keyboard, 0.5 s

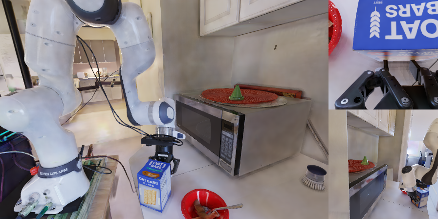R -23 455 524, -8 88 -46, -92 11 38, 43. Camera 491, -1 27 96, 100 4 0

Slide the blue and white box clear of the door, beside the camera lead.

-
